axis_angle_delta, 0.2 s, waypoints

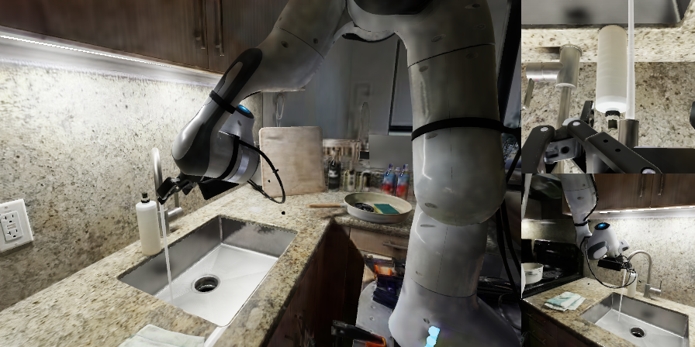R 649 0 229, 69 -2 -72, 4 100 1, 87. Camera 122 516 474, 42 -88 -25, -90 -43 -1

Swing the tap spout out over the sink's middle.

position: 3.8 -2.3 0.7; rotation: -0.42 -0.64 -0.64 1.6; gripper: 8.8
